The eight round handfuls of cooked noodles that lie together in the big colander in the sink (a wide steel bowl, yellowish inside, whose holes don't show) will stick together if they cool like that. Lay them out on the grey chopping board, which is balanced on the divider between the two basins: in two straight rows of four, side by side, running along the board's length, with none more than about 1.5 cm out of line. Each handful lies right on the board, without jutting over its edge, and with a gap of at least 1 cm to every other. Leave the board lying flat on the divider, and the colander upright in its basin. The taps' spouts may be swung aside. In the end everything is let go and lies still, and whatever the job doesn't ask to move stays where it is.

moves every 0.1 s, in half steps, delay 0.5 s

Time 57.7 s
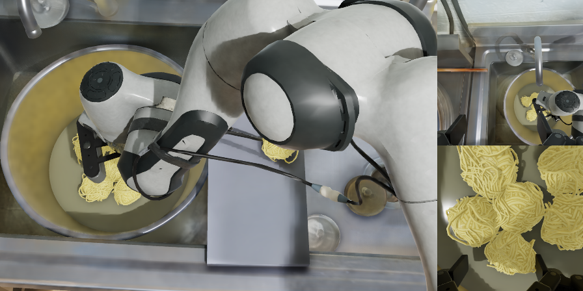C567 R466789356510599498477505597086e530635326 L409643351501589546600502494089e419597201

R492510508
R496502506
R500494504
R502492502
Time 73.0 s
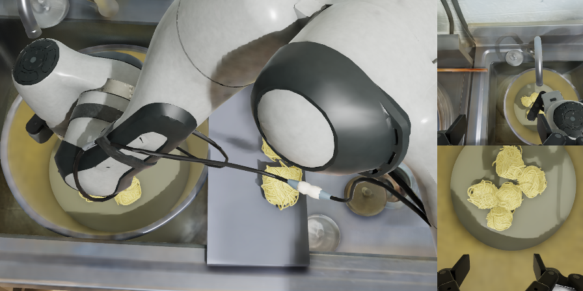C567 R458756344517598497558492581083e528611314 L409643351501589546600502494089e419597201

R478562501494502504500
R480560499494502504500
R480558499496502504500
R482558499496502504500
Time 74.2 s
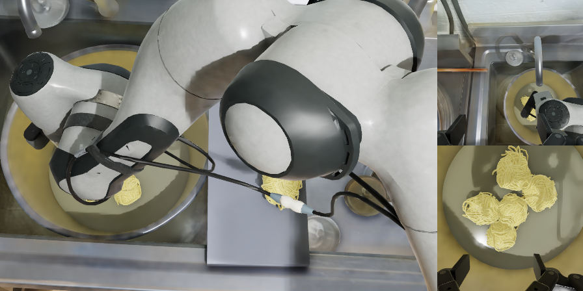C567 R454767346518598497558492581083e523621316 L409643351501589546600502494089e419597201

R496518496
R498506498
R500494500
R502490500
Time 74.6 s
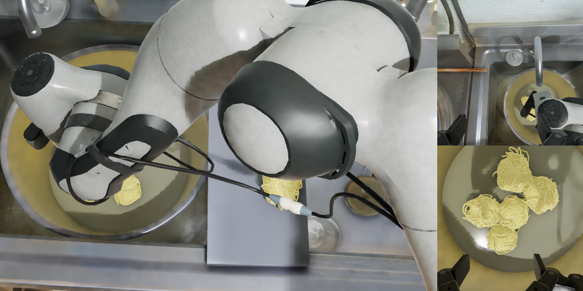C567 R453769346517598496558493581083e523623317 L409643351501589546600502494089e419597201

R502490498
R504490496
R504490494
R506492496
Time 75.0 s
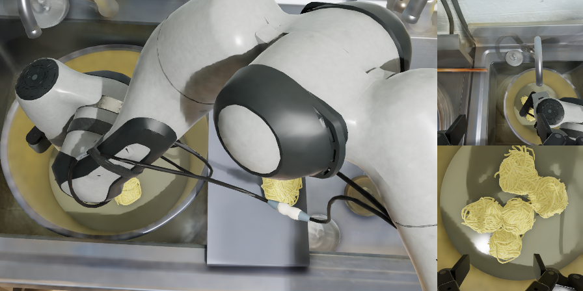C567 R452774346516599495559495580083e522627318 L409643351501589546600502494089e419597201

R506492496
R508494496
R508494496
R508494494
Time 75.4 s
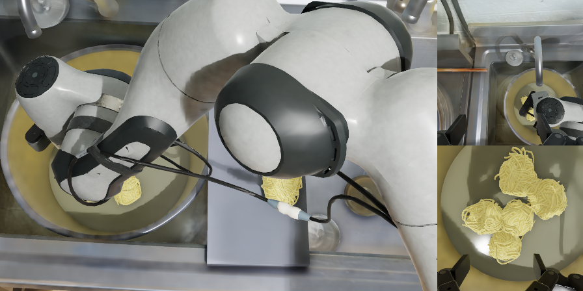C567 R452773346515599494559495580083e522627318 L409643351501589546600502494089e419597201

R508496494
R508496494
R506498496
R504498498
hold
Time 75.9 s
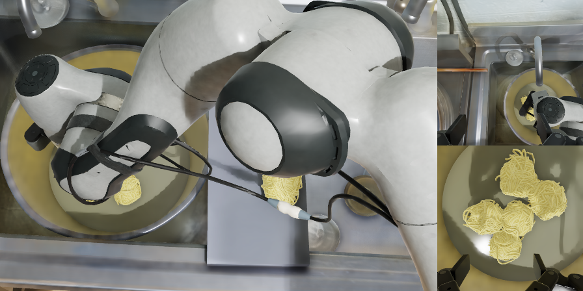C567 R451773346515599494559496581083e522627318 L409643351501589546600502494089e419597201

hold
hold
R500528502
R502554504
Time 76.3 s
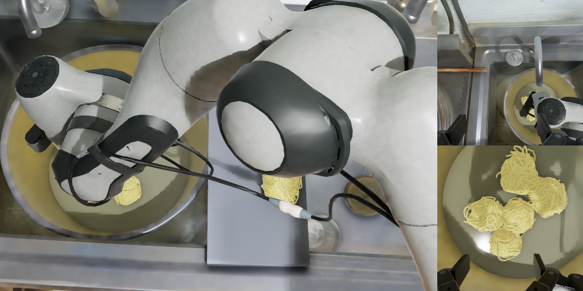C567 R452772346516599494558496581083e523626318 L409643351501589546600502494089e419597201

R504574504
R500588502
R490578503
R482572507
R479562511504498504500
R477556515506498504500
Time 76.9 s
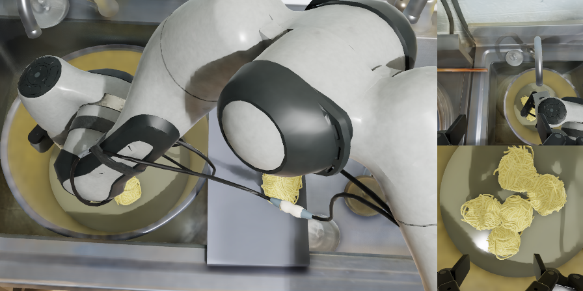C567 R454774346517598494559495581083e523626318 L409643351501589546600502494089e419597201

R477552515506498504500
R477544515506498504500
R479544515506498504500
R481544513506498504500
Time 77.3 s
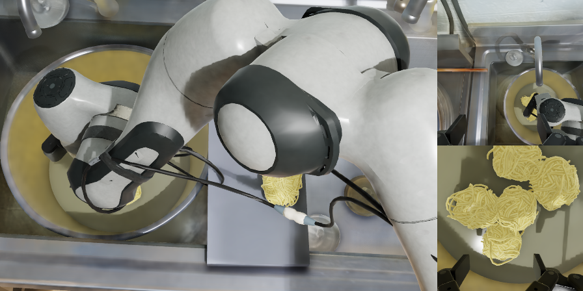C567 R457782344517598491560497580083e522631320 L409643351501589546600502494089e419597201

R483544513506498502500
R483546511506498502500
R481544513506496502500
R479540513506498504500
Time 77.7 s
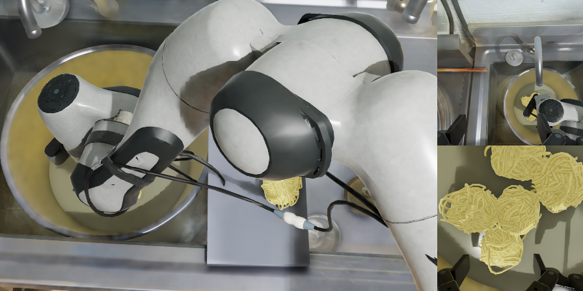C567 R457785343517598491560497580083e521634320 L409643351501589546600502494089e419597201

R479534515506498504500
R479530515506498504500
R479528517506498504500
R479528515506496504500
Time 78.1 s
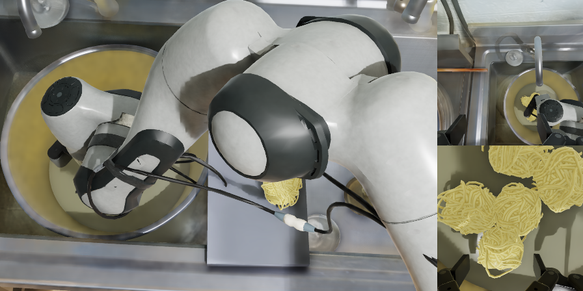C567 R458787343517598491560497580083e521635320 L409643351501589546600502494089e419597201

R481526515506496502500
R485520513506498502500
R489510511
R494502508
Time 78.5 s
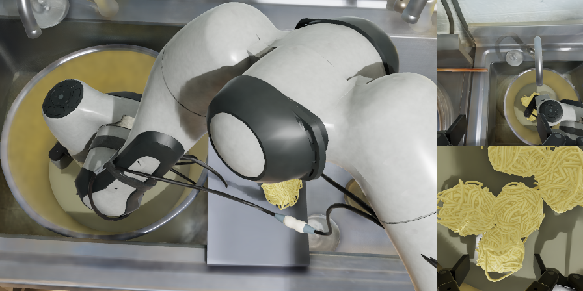C567 R458789343517598491560497580083e520636320 L409643351501589546600502494089e419597201

R500496506
R502492504
R504492500
R504494498
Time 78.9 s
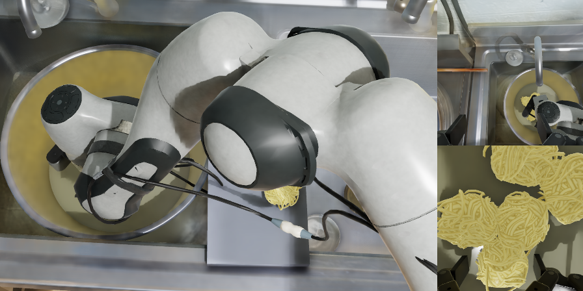C567 R456792344516599493559496581083e519639319 L409643351501589546600502494089e419597201

R506494498
R506494496
R506494496
R506494496
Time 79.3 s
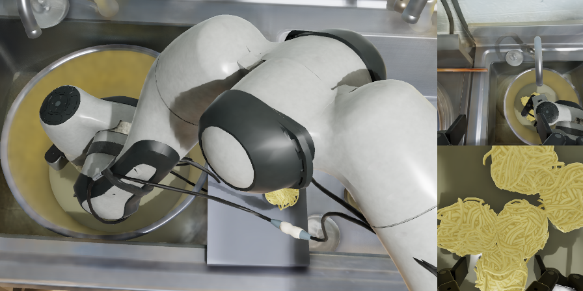C567 R455793345515599495559495581083e519640319 L409643351501589546600502494089e419597201

R506494496
R506494496498498500460
R506494496498498500460
R506494496498498500460
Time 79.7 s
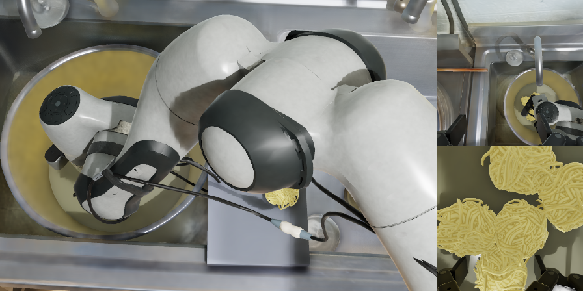C567 R455793345515599495559495580083e519640319 L409643351501589546600502494089e419597201

R504494496498500500460
R504496498498500500460
R502496500500500500460
R500498500500500500460
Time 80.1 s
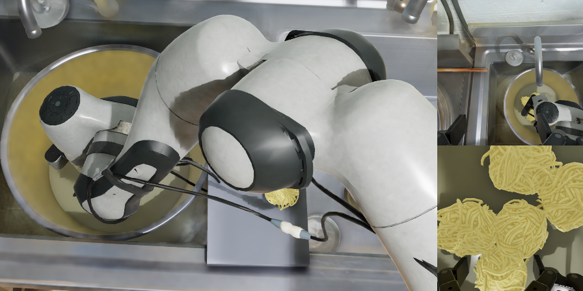C567 R455793345515599495559495580072e519640319 L409643351501589546600502494089e419597201

hold
hold
hold
hold
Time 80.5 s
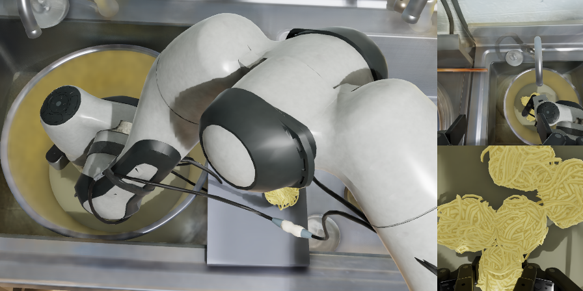C567 R456792345516599495559495580049e519640319 L409643351501589546600502494089e419597201

R500482496
R502462494
R509426489
R517396487
R527374480498506498490
R537364476498514498490
R544362467498520496490
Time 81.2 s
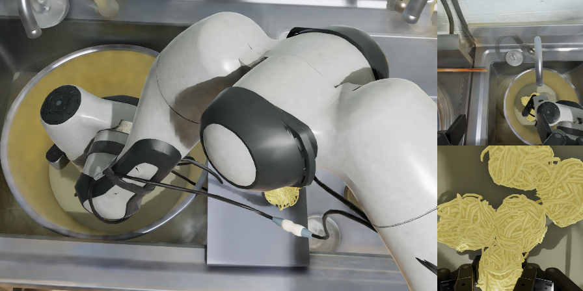C567 R456791345516599495559495580049e519638319 L409643351501589546600502494089e419597201

R548364461496524496490
R548366457496526496490
R544368455496526496490
R544370457496526496490
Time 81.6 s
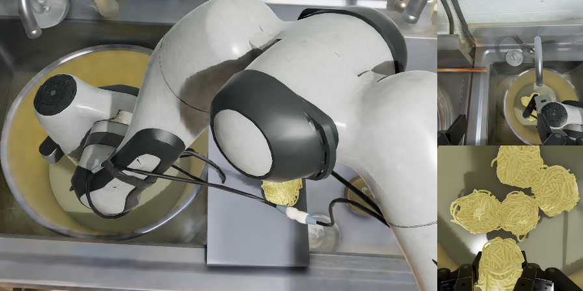C567 R456779344514599496559495581049e522628318 L409643351501589546600502494089e419597201

R544370457496526498490
R550374457496528498490
R556376457496530498490
R565384452498530498490
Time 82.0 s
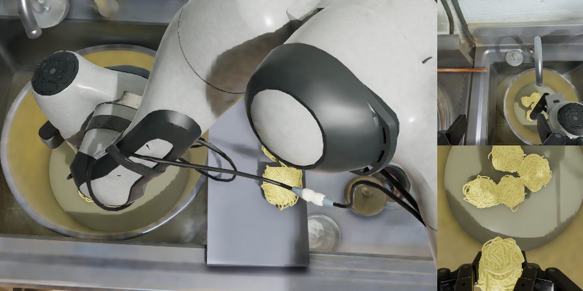C567 R461759341515599494566495575049e529610314 L409643351501589546600502494089e419597201

R573390450498530500490
R577406449498528500490
R577420453498526500490
R566434460500522500490
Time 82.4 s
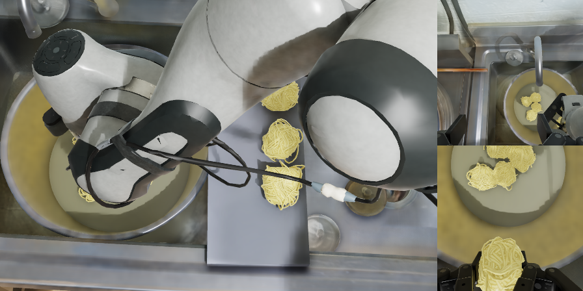C567 R467742335515599492573495568049e537595306 L409643351501589546600502494089e419597201

R562446462500520502490
R562450462498520504490
R554456467498518504490
R558460469498516506490
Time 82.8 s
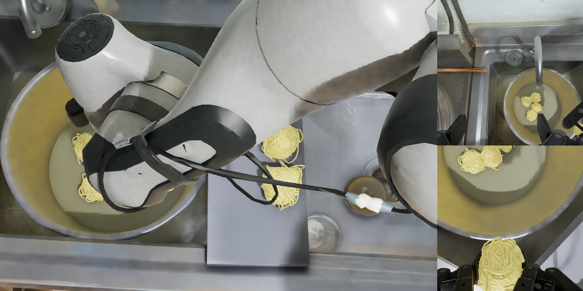C567 R477729329515598489581494559049e545584296 L409643351501589546600502494089e419597201

R560464468500516506490
R552468471500514508490
R555470473502512508490
R557472473503512510490
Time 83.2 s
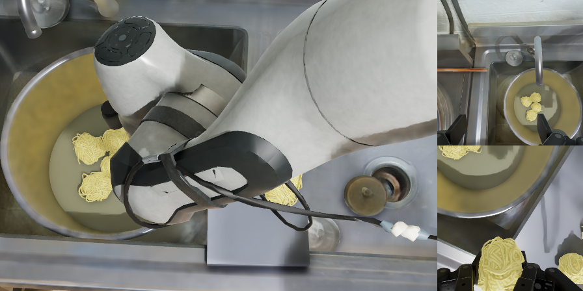C567 R491722322516598487587492548049e552576282 L409643351501589546600502494089e419597201

R549474479503512510490
R553476479505514510490
R555478481505514510490
R547480483505512510490
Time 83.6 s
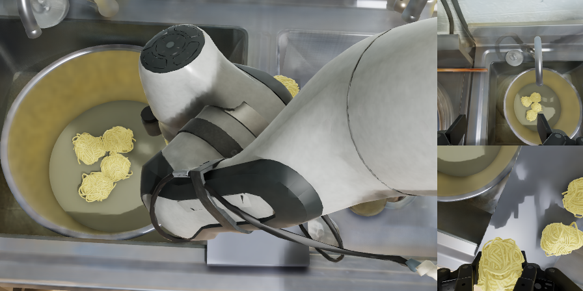C567 R504720316517597485591491541049e557572271 L409643351501589546600502494089e419597201

R535502488505510512490
R522520491505508512490
R510532493503506512490
R494524498501504512490
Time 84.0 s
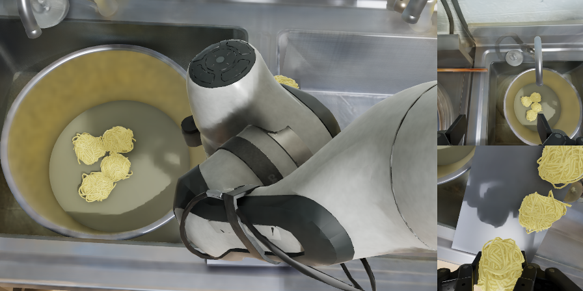C567 R514719311516597484593490535049e560570260 L409643351501589546600502494089e419597201

R478524505499502512490
R467524512497502512490
R461528514497500512490
R459530514495500512490
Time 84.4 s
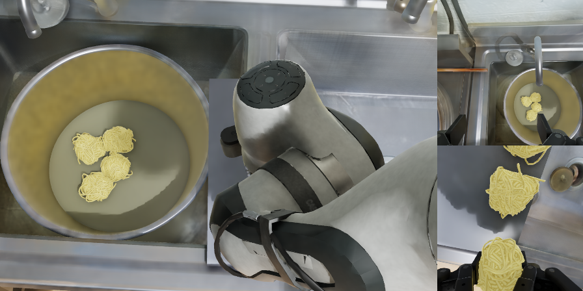C567 R527722307516597485595489528049e564570252 L409643351501589546600502494089e419597201

R459530512495500510490
R461526514494500508490
R461524516496498508490
R461522518498498508490
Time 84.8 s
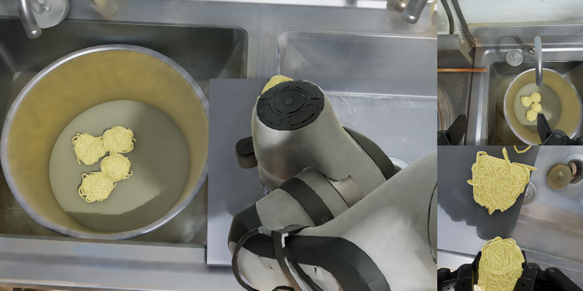C567 R531726305515598486596489527049e563570253 L409643351501589546600502494089e419597201

R461520518498498506490
R463514518498498506490
R463510518498500506490
R461504518498500506490
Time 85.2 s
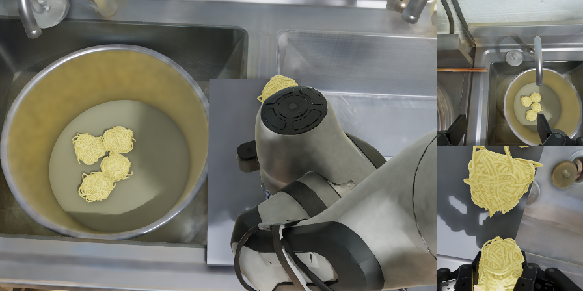C567 R530730305514598485596491526049e562570259 L409643351501589546600502494089e419597201

R461502520
R461500520
R461500520
R463502518
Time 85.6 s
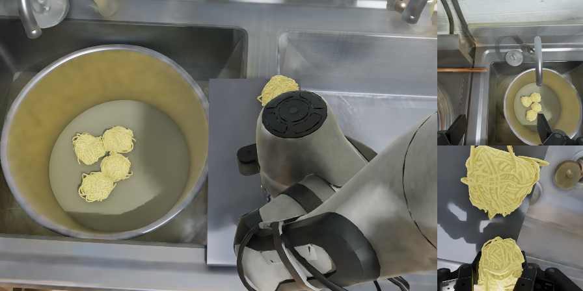C567 R530732305513598485596491528049e560570262 L409643351501589546600502494089e419597201

R471502514
R482504507
R494504502
hold
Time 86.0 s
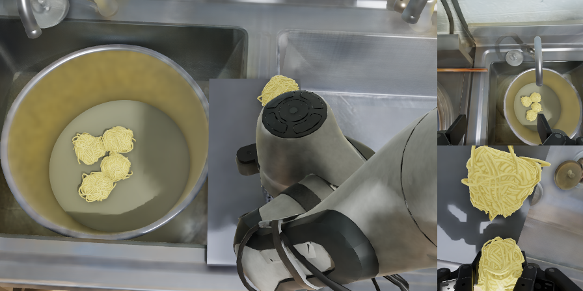C567 R530733305513598485596492527049e560571263 L409643351501589546600502494089e419597201

R506498500
R506496500
R506496500
R506496500
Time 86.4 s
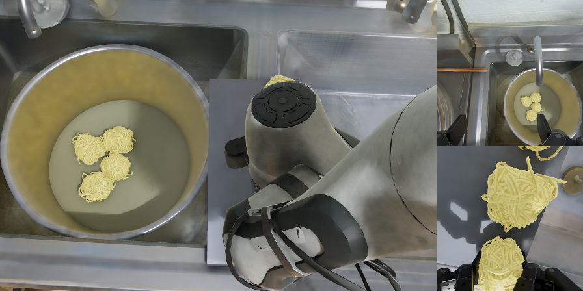C567 R525733307511598484596494528049e559571267 L409643351501589546600502494089e419597201

R506496500
R506496500
R506496500
R506496500
R506496500502500500514
R506496500502500500513
R506496500502500500513
R504496500502500500507
R504496500
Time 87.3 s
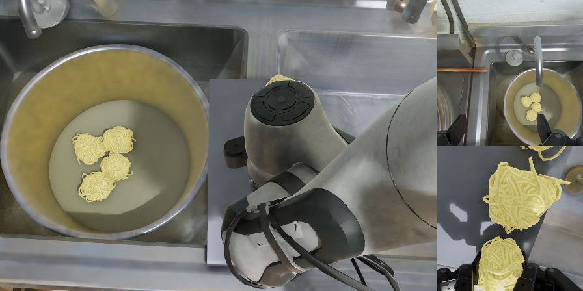C567 R525733307510598483596495528049e559571268 L409643351501589546600502494089e419597201

hold
hold
hold
R496500498
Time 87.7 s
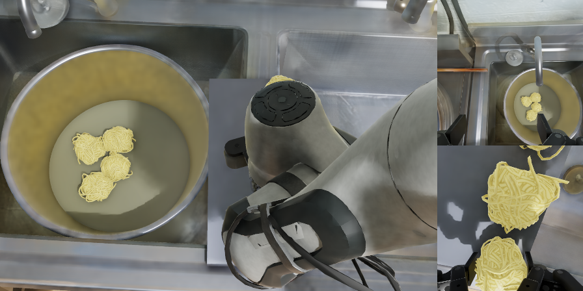C567 R525733307510598484596494528062e559571268 L409643351501589546600502494089e419597201

R496502498
R496502498
R496484498
R496466498
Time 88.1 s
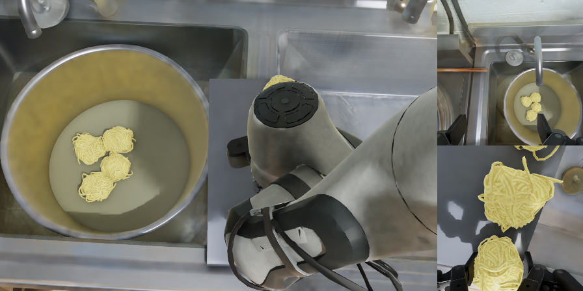C567 R526733307511598485596494528062e560571266 L409643351501589546600502494089e419597201

R496432498
R496400498
R493382514502500502500
R492374531504502504500
R489408557508506506506
R488446575509508510506
R488478571504508508505
